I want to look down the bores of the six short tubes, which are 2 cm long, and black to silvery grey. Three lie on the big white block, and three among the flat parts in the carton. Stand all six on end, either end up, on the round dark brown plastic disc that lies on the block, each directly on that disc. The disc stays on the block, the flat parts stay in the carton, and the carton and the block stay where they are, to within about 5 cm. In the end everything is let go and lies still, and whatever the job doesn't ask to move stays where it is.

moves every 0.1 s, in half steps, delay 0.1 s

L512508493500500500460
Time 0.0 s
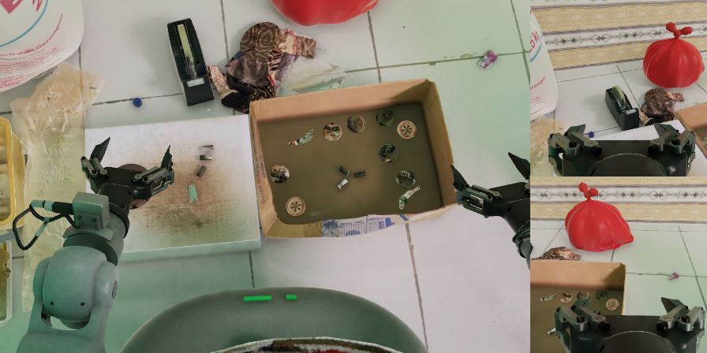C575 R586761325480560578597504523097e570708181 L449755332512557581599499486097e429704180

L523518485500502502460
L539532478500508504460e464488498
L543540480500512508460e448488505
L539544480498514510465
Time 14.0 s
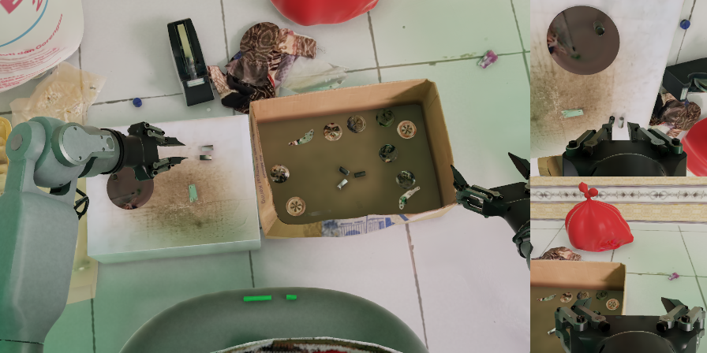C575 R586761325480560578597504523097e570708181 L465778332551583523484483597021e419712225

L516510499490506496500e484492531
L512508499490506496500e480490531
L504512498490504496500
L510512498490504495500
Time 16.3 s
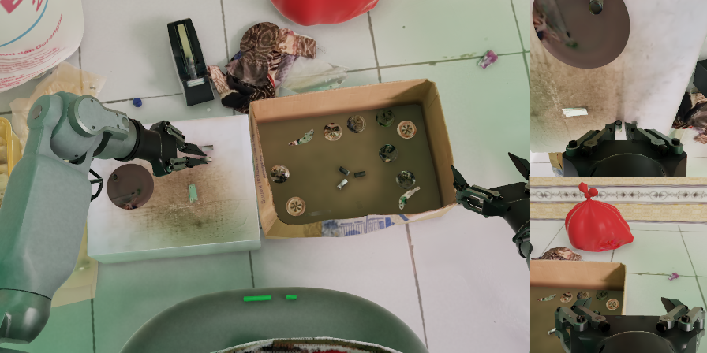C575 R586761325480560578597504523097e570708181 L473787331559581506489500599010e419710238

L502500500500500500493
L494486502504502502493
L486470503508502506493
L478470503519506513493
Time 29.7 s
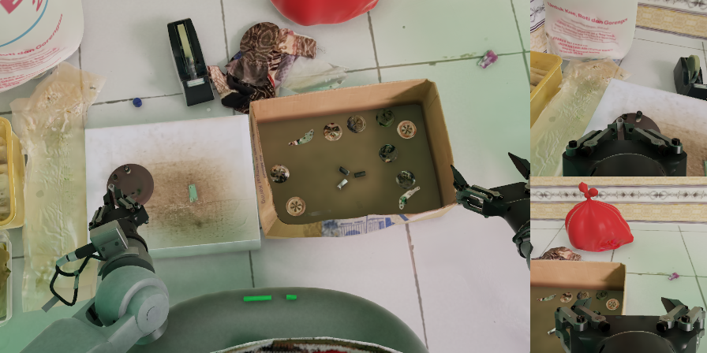C575 R586761325480560578597504523097e570708181 L432780318472566570592498540008e398698201

L500504498e508504494
Le506502494
hold
hold
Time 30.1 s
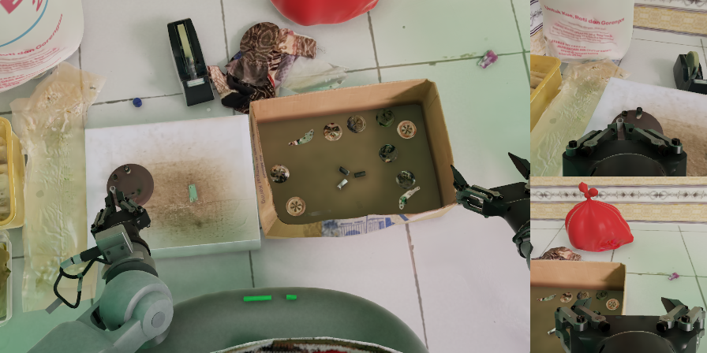C575 R586761325480560578597504523097e570708181 L432781317471565570592500538008e399699201

hold
R484506505500498500460 L500506498
R470510509500494500460 L500510496
R447520513500480496460e546492506 L502514496
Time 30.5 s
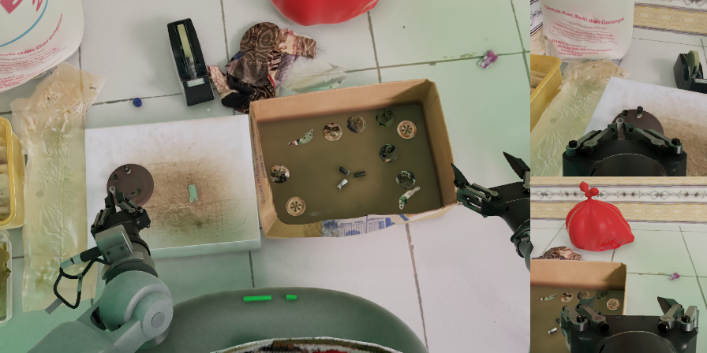C575 R585762326479560577597504524078e571708182 L432781317471565570592500538008e399699201

R435528513500468494460e575488514 L504514498
R432538509498464492464 L504512498
R434540509498464492476 L502506500
R458528506498476494490 L504502502
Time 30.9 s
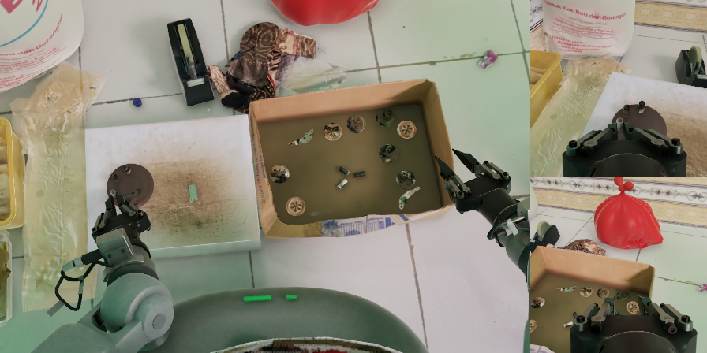C575 R572767329466561572590500543027e580707185 L432784316471565570592501538008e399699200

R464534506498476494500 L504500502500500498514
R452544508498470492500 L504500502500500498514
R464534506498478494500 L504500502500500500512
R468538504498476494500 L502498504
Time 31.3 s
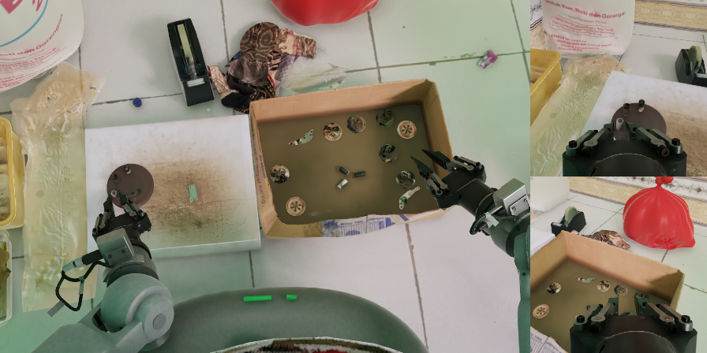C575 R563773330456563564581497558022e587708193 L432784316471565570592500538018e399699201

R464550506498468490500
R466558510495464488500 L502484496
R470560505495462488500 L502468494498498504500
R478556503495464488500 L494446504497490512500
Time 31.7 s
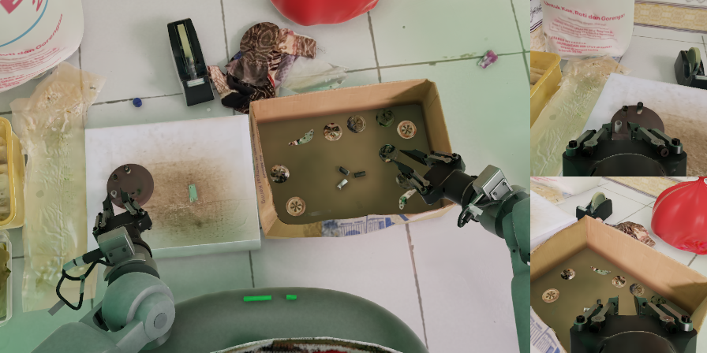C575 R556782332447567553566493575022e592708204 L432782316470565569592501539021e400700201

R482554501495466488500 L485432517497482518500
R490536498496478492500 L495448522500488510500
R494530498496482494500 L479460517502492506540e520512497
R494532496496476492500 L453458512500488508540e513506489
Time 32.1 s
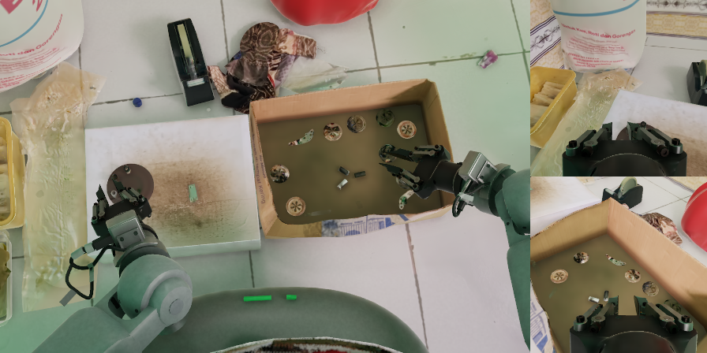C575 R552790333442571540549491587022e596708216 L430772318459563565588510546026e403702203

R494530500498478492500 L451454512500486506540
R496532500496474490500 L448460507500490500540
R494536494493470488500 L444464503502490496535
R498524502496480492500 L454474500502492498522e501494474
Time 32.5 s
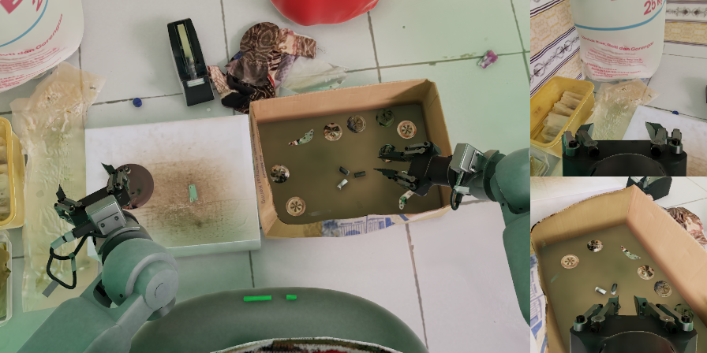C575 R550796333440575527531491594022e597707226 L420764320452563562584512553081e404702201

R496528496496478492500 L466482500502494492509e504494468
R494532494494472490500 L468488496501496486500
R492520500496480492500 L470484499504496492500
R494522496496478492500 L478488501504498490500
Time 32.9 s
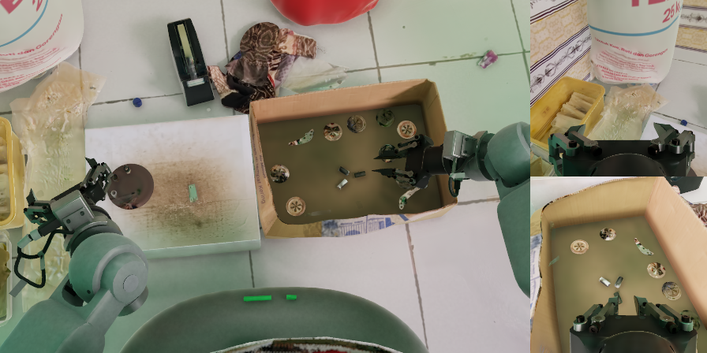C575 R550800333442580516515492599022e596706237 L413761320454565561583506556096e402700197

R494528490494472490500 L484492501501498486500
R494516500496480492500 L478488503502498492500
R492516496494482494500 L492494502
R496520492494480492500 Le506502494
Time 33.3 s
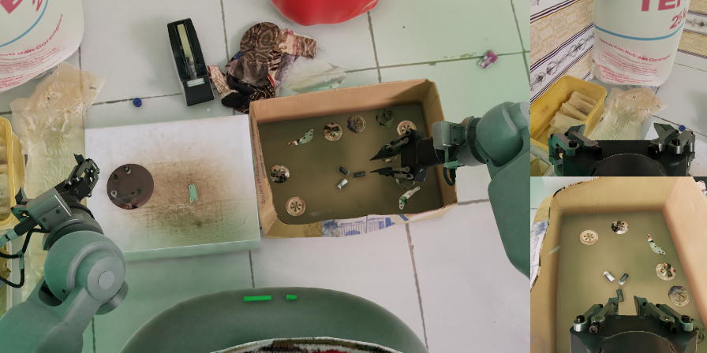C575 R549804333445583504499494600022e594704246 L410760320458567561582500557096e400697195

R494516500496480492500
R494516496494480492500
R494518494494480492500
R494516496494480494500
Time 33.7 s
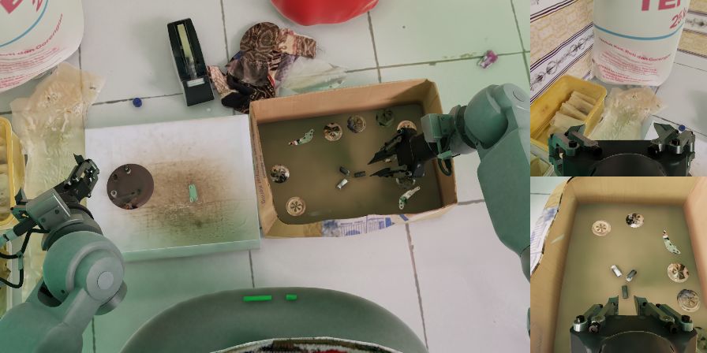C575 R549807332450586494484498599022e591702254 L410760320458567561582500557096e400697194

R496510494496488496500
R498504498
R498504496
hold
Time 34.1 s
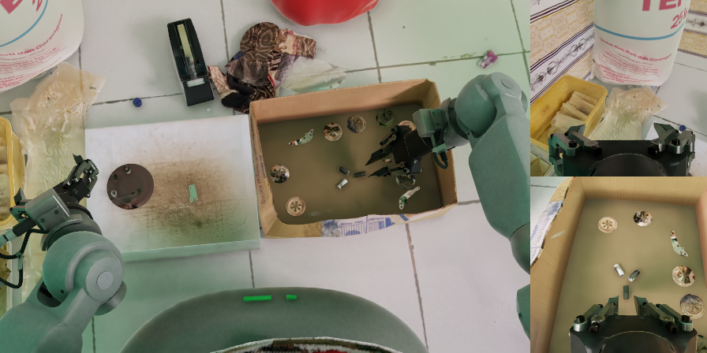C575 R548809332452587489478501597022e588701259 L410760320458567561582500557096e400697194

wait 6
R498504500
R494510498
R494508498
R492506500
R494508500
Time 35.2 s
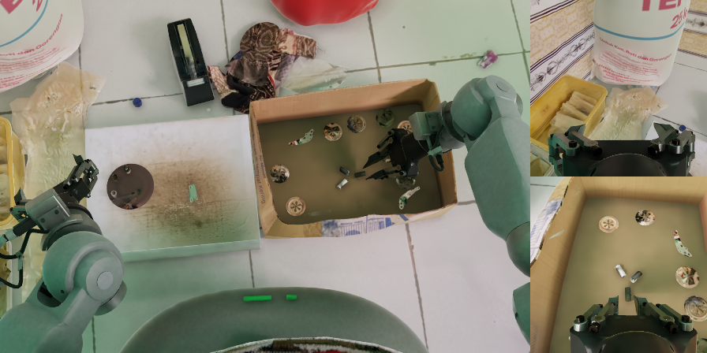C575 R547810331452587488478501597022e587701260 L410760320458567561582500557096e400697194

R494506500
R494508500
R492510502
R494506500
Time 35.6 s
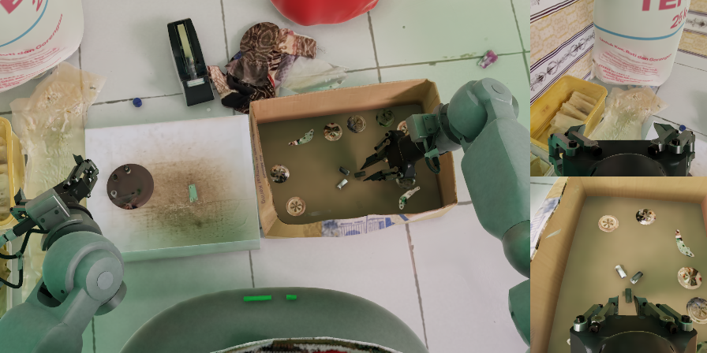C575 R546812331452587488478501597022e586702260 L410760320458567561582500557096e400697194

R496504502
R498504502e503492512
R496506502e501492512
R504508500
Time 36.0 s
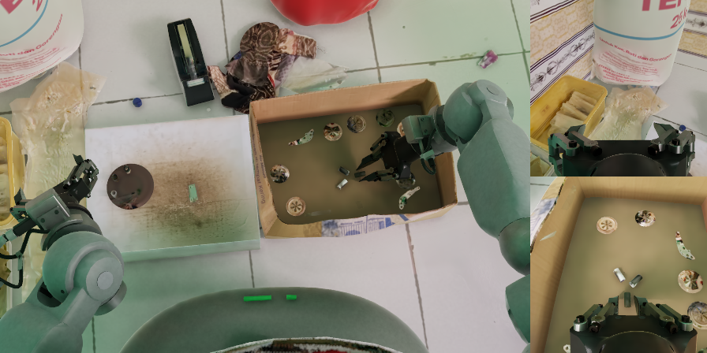C575 R545814331452587489478501597022e585701261 L410760320458567561582500557096e400697194

R504508502
R500500500
hold
R500498498
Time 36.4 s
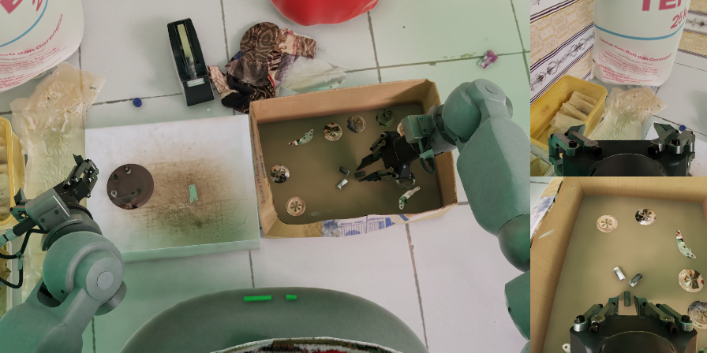C575 R545814331452587488477501597022e585701262 L410760320458567561582500557096e400697194

hold
R504500500500500500478
R504500502500500500478
R504500502500500500487
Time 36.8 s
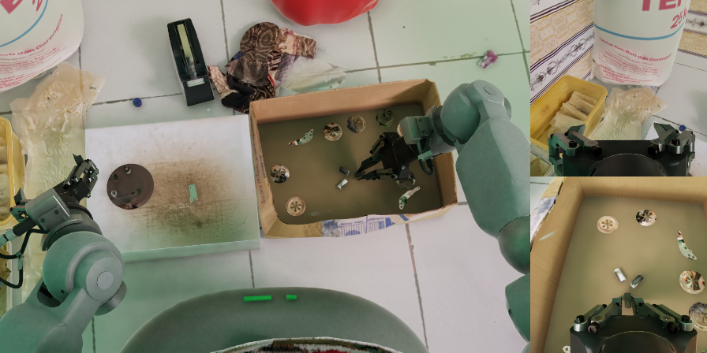C575 R544814331452587488478501597010e585701262 L410760320458567561582500557096e400697194

R502498504500500500493
R502498502500500500493
R500500500500500500493
hold
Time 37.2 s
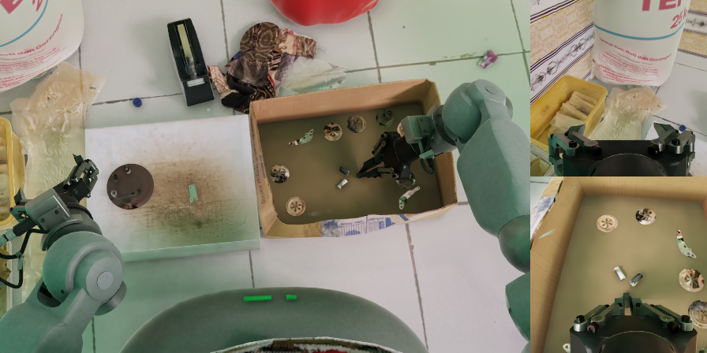C575 R545814331452587488478501597007e586701261 L410760320458567561582500557096e400697194

hold
R502482500502498500493
R502466500504496500493
R500440506514486499493
R498424506524478499493
R486416507530472499493
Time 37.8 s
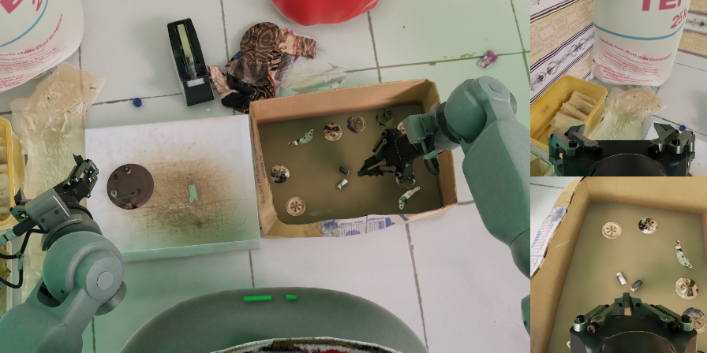C575 R544806331453588490471495596008e591701257 L410760320458567561582500557096e400697194

R478416503530472499493
R458422502530472499493
R446430499530472499493
R432442495528472499493
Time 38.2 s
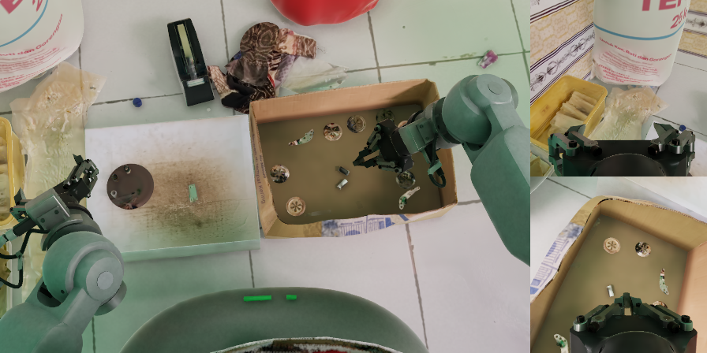C575 R539791332456590500453477585008e600700248 L410760320458567561582500557096e400697194

R428450496528472499493e515494487
R425462492528474499493
R427470490526474497493
R447482489516482499493
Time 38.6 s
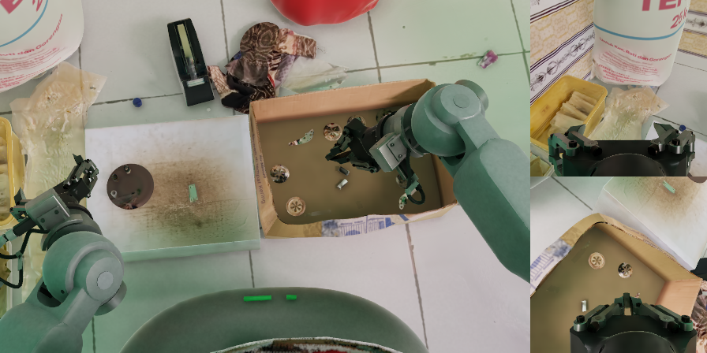C575 R526782331456590510438463569008e602700245 L410760320458567561582500557096e400697194

R442482493518482501493
R436486493522480499493
R439488489516482499493
R437488489518482499493
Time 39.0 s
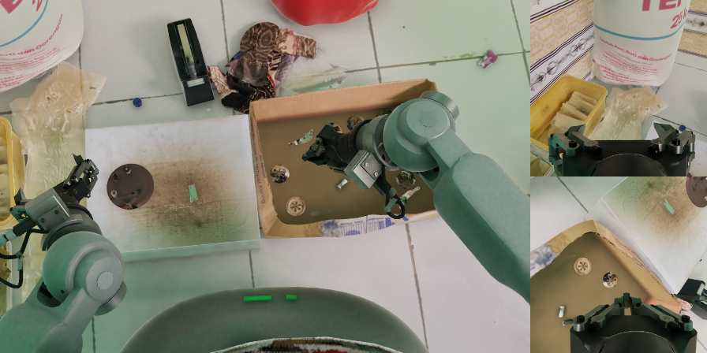C575 R515779330456588516430455555008e601701245 L410760320458567561582500557096e400697194

R432488493524478499493
R437490489516482501493
R439494487516482501493
R434494493522480499493
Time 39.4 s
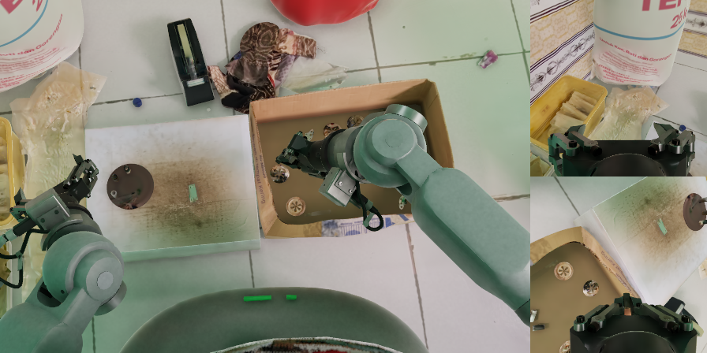C575 R504777330455586522423449539008e599702245 L410760320458567561582500557096e400697194

R439494487516484499493
R437494487516482499493
R432494493522478499493
R439496489516484501493
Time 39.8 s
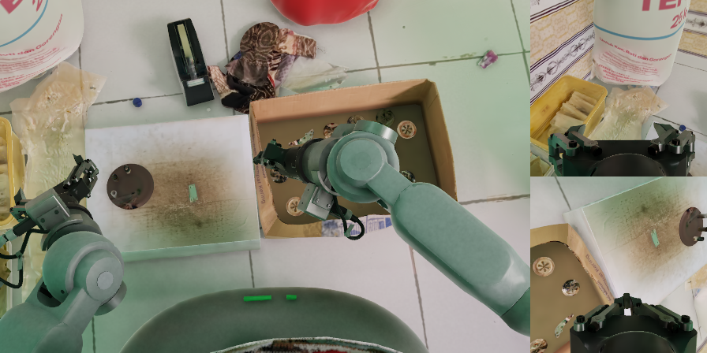C575 R493776329453584529418447521008e596703246 L410760320458567561582500557096e400697194

R439498489516484499493
R434498493524478497493
R441498489516482499493
R445502489516484499493e478510503
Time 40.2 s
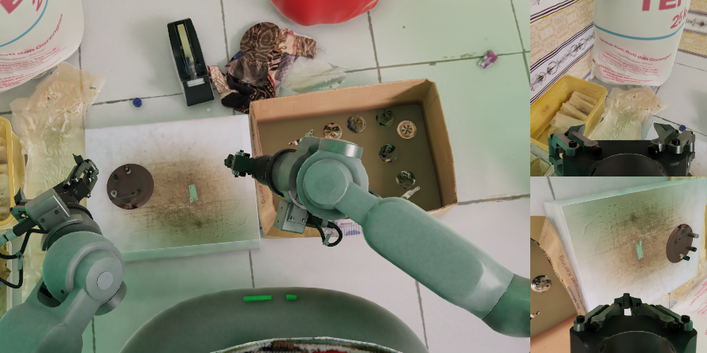C575 R481776328450580534416446503008e592705248 L410760320458567561582500557096e400697194

R438502495524478499493e474510507
R425504486526474499493
R433508487528474497493
R439506491528474497493
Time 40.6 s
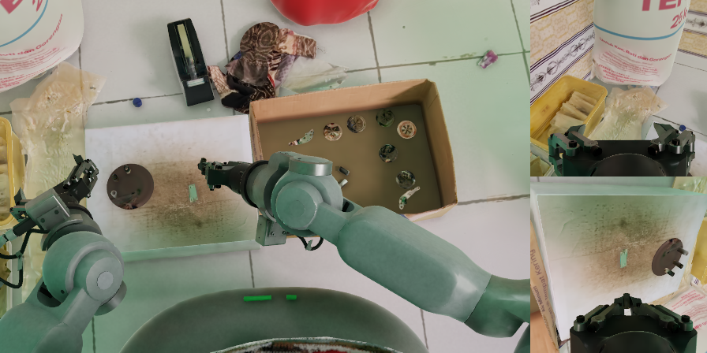C575 R469776327446574539416449480008e588706250 L410760320458567561582500557096e400697194

R443508489528474497493
R449508490528474497493
R453510488526474495493
R458508492528474495493
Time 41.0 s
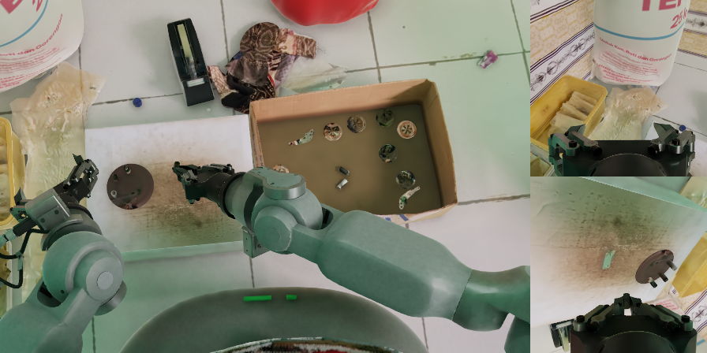C575 R459777326440567543421458456008e585705254 L410760320458567561582500557096e400697194

R458506492528474497493
R464510492528474495493
R468510494528474495493
R470510493528474495493
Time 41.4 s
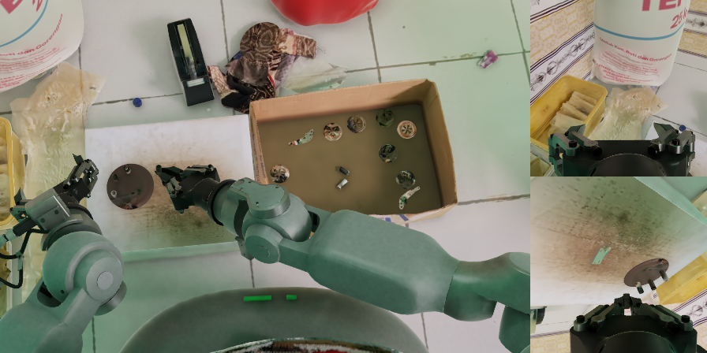C575 R451777325434560545430472434008e582704258 L410760320458567561582500557096e400697194

R474510493526476495493
R484508495516484497493
R486506497514486497493
R486506499518484497493
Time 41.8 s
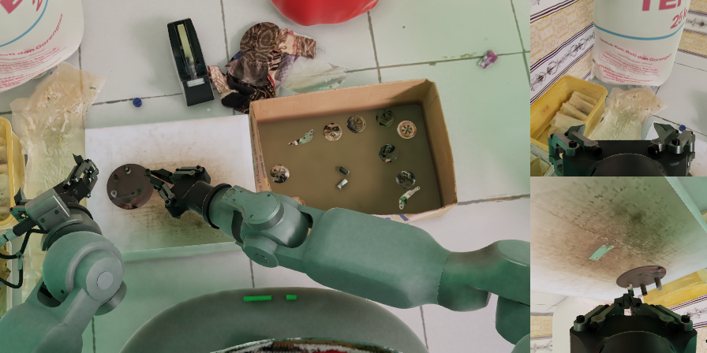C575 R447779324429555544440485421008e581702262 L410760320458567561582500557096e400697194

R484506497518484497493
R486510495516484497493
R486510497516484497493
R488510499514488497493
